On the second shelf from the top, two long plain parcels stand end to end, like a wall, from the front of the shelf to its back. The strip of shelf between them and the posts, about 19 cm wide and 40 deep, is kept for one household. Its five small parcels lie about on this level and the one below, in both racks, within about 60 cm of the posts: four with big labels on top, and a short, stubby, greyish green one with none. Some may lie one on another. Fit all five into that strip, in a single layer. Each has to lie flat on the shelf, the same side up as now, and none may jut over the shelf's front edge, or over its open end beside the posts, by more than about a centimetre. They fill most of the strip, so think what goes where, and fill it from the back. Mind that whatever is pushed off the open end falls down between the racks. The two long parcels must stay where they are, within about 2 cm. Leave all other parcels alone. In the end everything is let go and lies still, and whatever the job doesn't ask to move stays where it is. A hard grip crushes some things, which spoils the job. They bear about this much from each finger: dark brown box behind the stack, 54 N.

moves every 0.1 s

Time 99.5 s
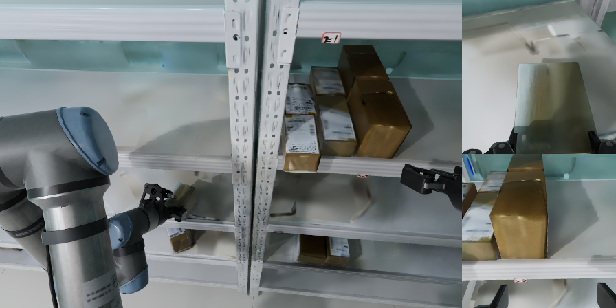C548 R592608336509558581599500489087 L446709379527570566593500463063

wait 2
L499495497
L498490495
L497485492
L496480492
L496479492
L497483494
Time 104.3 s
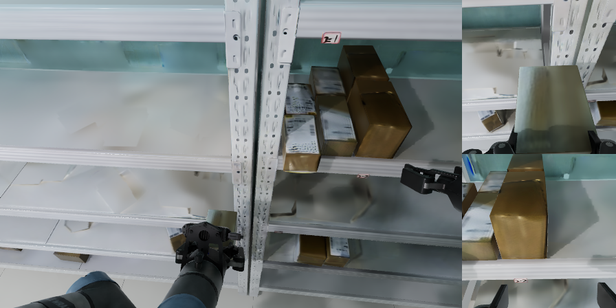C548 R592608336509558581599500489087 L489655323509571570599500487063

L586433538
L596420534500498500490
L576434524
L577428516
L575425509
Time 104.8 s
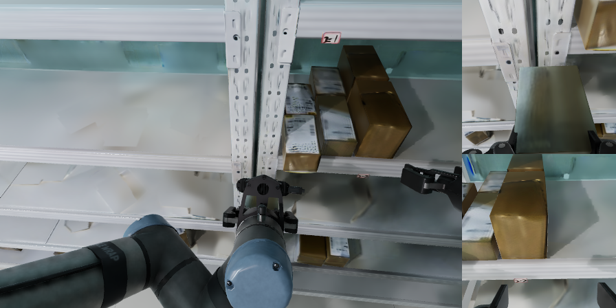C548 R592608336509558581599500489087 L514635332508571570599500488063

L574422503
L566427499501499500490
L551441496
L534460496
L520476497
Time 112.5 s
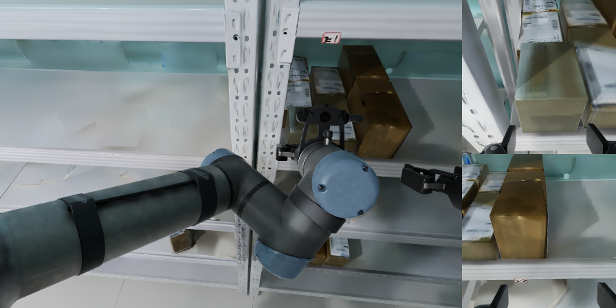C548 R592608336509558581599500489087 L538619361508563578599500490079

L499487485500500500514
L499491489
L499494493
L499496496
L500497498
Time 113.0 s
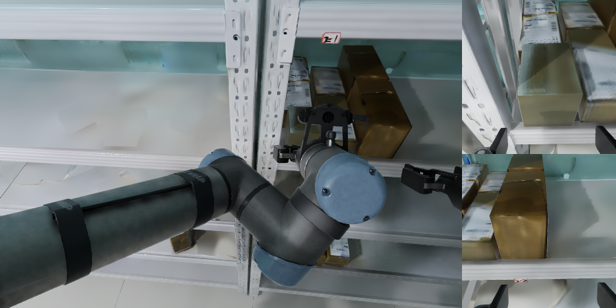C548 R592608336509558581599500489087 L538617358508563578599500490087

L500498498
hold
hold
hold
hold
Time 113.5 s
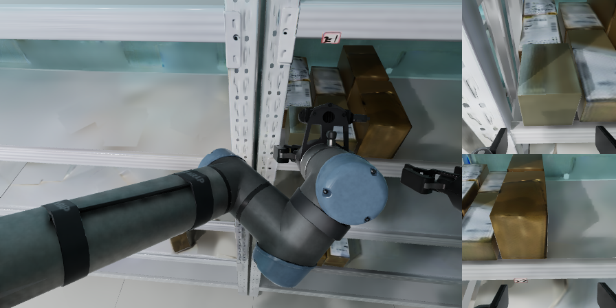C548 R592608336509558581599500489087 L538616358508563578599500490087

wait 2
L490496497
L466485488
L436474475
L410468462
L400470454
L412478457
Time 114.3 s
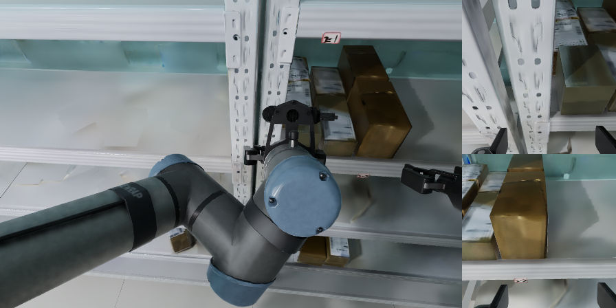C548 R592608336509558581599500489087 L519609350508563578599500490087

L438487468
L462494479
L480497489
L491499495
L496500498
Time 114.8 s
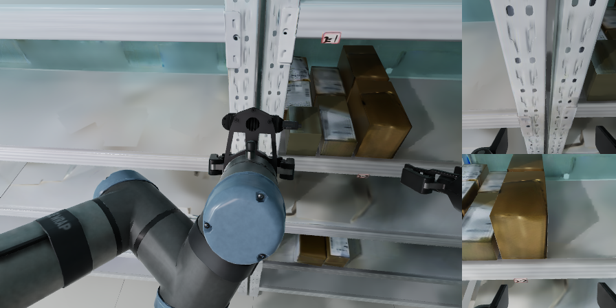C548 R592608336509558581599500489087 L507606344508563578599500490087

hold
hold
hold
hold
hold
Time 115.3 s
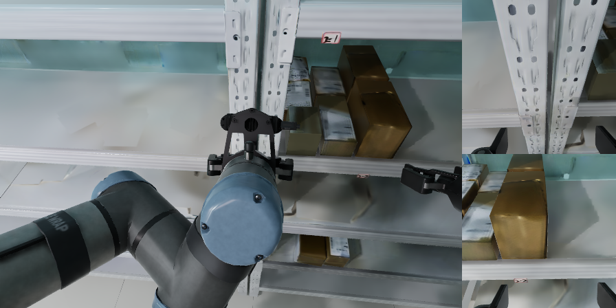C548 R592608336509558581599500489087 L506607343508563578599500490087

hold
hold
hold
hold
hold
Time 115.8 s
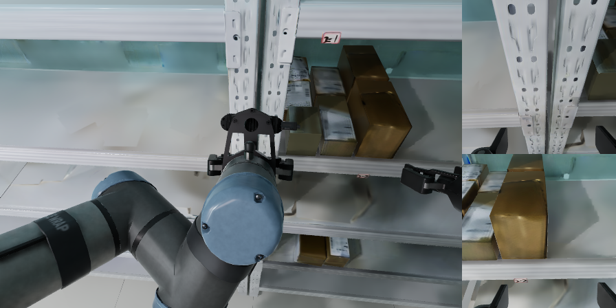C548 R592608336509558581599500489087 L507607343508563578599500490087

hold
hold
hold
hold
hold
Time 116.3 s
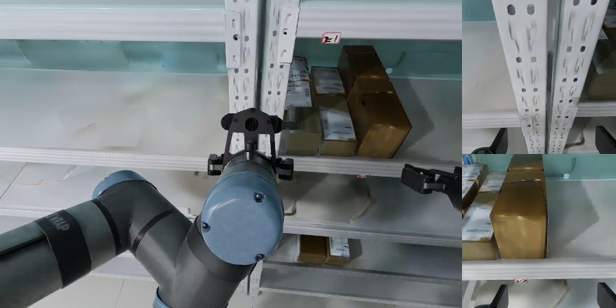C548 R592608336509558581599500489087 L507607344508563578599500490087

done
